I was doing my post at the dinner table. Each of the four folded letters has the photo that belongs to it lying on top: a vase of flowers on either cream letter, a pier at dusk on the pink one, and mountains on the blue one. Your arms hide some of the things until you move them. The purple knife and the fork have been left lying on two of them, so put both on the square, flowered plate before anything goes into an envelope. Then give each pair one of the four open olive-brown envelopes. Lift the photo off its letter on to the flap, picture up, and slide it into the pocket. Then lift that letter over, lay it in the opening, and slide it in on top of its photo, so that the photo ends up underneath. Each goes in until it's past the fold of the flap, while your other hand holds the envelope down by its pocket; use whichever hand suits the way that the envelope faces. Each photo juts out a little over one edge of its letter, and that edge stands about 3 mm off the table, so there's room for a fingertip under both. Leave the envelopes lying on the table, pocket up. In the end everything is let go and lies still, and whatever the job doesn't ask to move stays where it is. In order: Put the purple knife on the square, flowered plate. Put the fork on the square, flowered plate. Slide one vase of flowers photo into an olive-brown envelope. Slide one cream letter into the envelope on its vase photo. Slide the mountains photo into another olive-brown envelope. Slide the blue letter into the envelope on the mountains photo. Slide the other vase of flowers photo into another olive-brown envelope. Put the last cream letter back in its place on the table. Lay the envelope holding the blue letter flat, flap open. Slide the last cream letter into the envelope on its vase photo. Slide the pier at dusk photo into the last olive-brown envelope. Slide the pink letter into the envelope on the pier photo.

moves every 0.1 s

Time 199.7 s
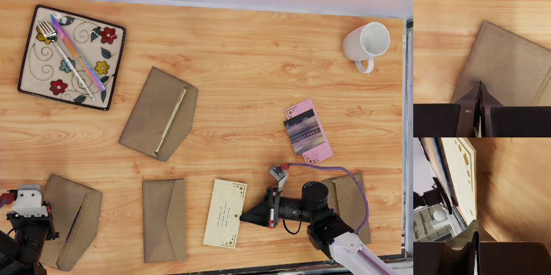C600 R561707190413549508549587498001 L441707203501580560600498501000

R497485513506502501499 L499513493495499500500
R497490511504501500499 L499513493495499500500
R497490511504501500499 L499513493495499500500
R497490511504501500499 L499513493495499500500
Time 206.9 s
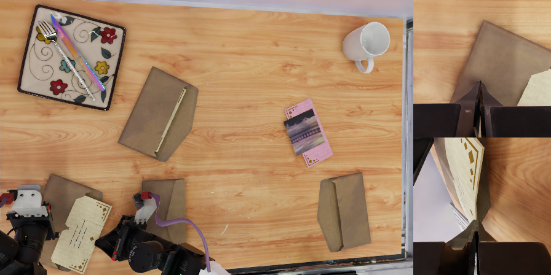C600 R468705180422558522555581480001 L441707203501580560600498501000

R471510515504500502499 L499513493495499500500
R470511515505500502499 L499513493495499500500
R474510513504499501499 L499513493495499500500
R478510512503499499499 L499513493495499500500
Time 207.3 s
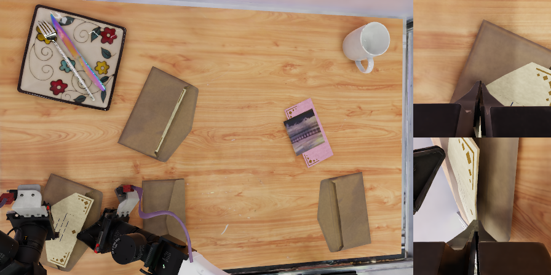C600 R457707184419553523550585482001 L441707203501580560600498501000

R486507508503500498499 L499513493495499500500
R493504506502500497499 L499513493495499500500
R500503504502500497499 L499513493495499500500
R502503503502500497499 L499513493495499500500
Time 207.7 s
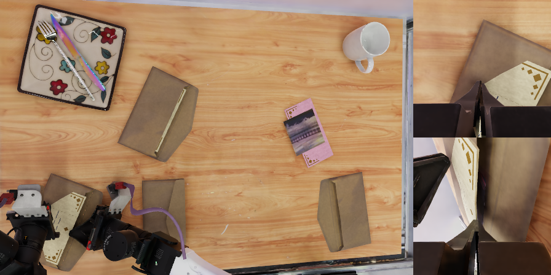C600 R454708186418553523550585482001 L441707203501580560600498501000

R502503503502500497499 L499513493495499500500
R502503502502500497499 L499513493495499500500
R502503503502500497499 L499513493495499500500
R503503502 L499513493495499499500
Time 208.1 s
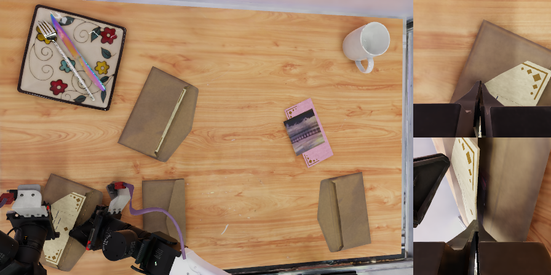C600 R454708186419553523551584483001 L441707203501580560600498501000

R503503502 L499513493495499500500
R503503502 L499513493495498500500
R503503502 L499513493495499500500
R502503502 L499513493495498500500
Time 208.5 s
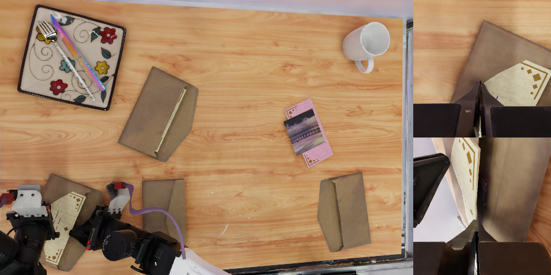C600 R454708186419554523551584484001 L441707203501580560600498501000

R502502502 L498513493495498500500
R502502502 L499513493495498500500
R502502502 L499513493495498500500
R502504502 L499513493495498500500
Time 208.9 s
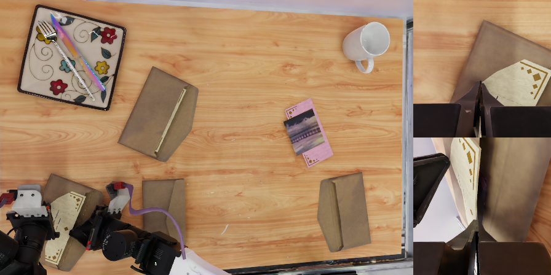C600 R454708186419554523551584485001 L441707203501580560600498501000

R502505501 L498513493495498500500
R502505501500501499514 L498513493495498500500
R502505501500501499509 L498513493495498500500
R502504501499501500507 L499513493495498500500
R500502499 L499513493495498500500
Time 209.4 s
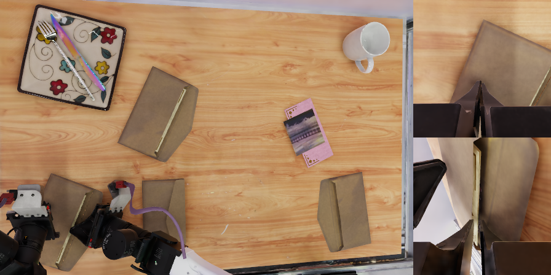C600 R455709187420555525553583485009 L441707203501580560600498501000

R499501497 L499513493495498500500
R498501496 L498513493495498500500
R498501495 L498513493495498500500
R498501495 L498513493495498500500
R499492496499499503500 L499513493495498500500
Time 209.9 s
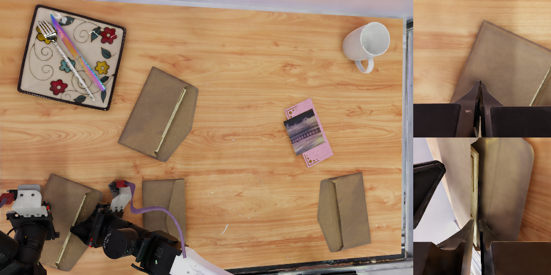C600 R455710187420555526553584485009 L441707203501580560600498501000

R499483496500499504500 L499513493495498500500
R504470495500499503500 L499513493495498500500
R508457493 L498513493495498500500
R514453490 L498513493495498500500
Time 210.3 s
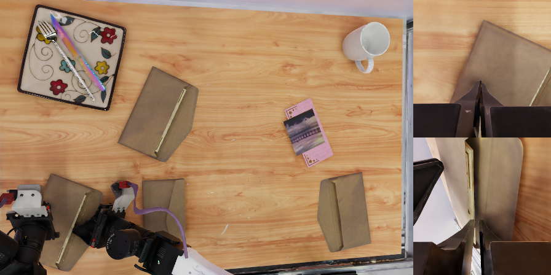C600 R457709187420555525552584484008 L441707203501580560600498501000

R517448489500499501500 L498513493495498500500
R518447489 L499513493495498500500
R517450489501499503500 L499513493495498500500
R532455493501501503500 L505513492495495499500
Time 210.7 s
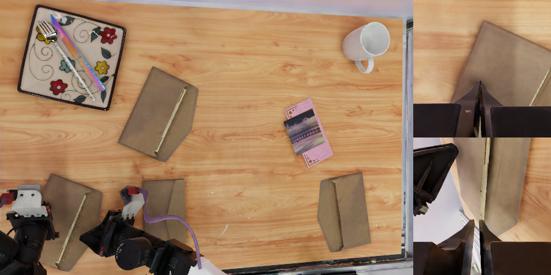C600 R463701184421556525553583483008 L441707203501580560600498501000

R547460498502502504500 L511513491494491499500
R563461503502504504500 L517513489494489499500
R569454511503506506500 L524513488494488499500
R571451515504507507500 L530513487494488496500
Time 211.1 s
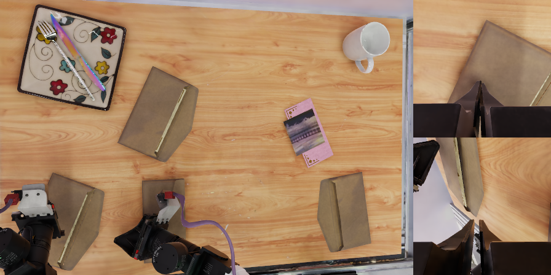C600 R485698183425560527556580479008 L443707203494579561600503507000

R572453513504506507500 L533514485494488494500
R572458511504505506500 L534514484493490494500
R573465508504504505500 L534514483493492494500
R570469508504504504500 L527514483493493494500
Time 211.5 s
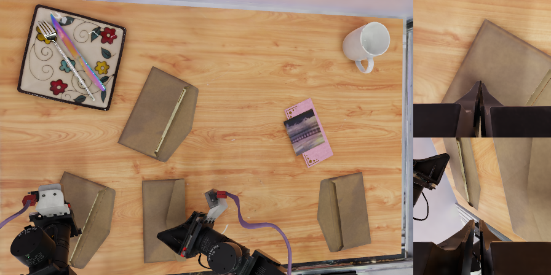C600 R510691187427559534553581474008 L451706203491578562599502512000

R566471508504504504500 L518514483493494494500
R541476505504501503500 L511514484492495494500
R518482501504499503500 L509514484492496495500
R502489497503497501500 L509514484492497495500
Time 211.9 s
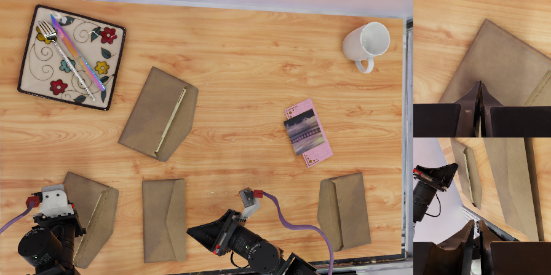C600 R524685190427555540549583473008 L452706203490578562599501515000

R499495495502496500500 L509514484492497495500
R499496495502497500500 L509514485492498496500
R499495495502497500500 L508513486493499496500
R499496495502497500500 L508513486493500496500
